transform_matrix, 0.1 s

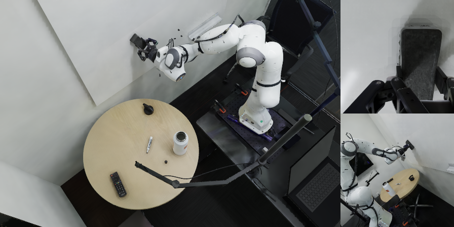R 680 329 467, 100 5 -1, -5 86 -50, 48. Camera -226 870 1582, 35 -30 -89, -65 -76 0
matrix: 0.014 -0.051 0.999 0.680 -0.502 0.864 0.051 0.329 -0.865 -0.502 -0.014 0.467; gripper: 0.048

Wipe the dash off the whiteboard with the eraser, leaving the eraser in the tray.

matrix: 0.000 -0.008 1.000 0.685 -0.500 0.866 0.007 0.258 -0.866 -0.500 -0.004 0.474; gripper: 0.008
